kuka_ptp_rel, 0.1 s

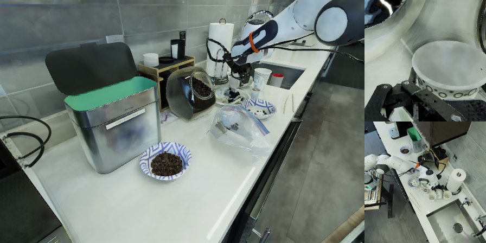R joints 0 53 -17 -71 7 145 87, 824 -188 37, 33 -20 -92, 93 -13 36, 82. Camera 78 559 412, 74 -38 -55, -45 -89 0

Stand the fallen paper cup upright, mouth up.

PTP_REL {A1 -2.72, A2 0.30, A3 3.21, A4 0.97, A5 2.29, A6 -1.27, A7 -3.22}
GRIP(82.7)
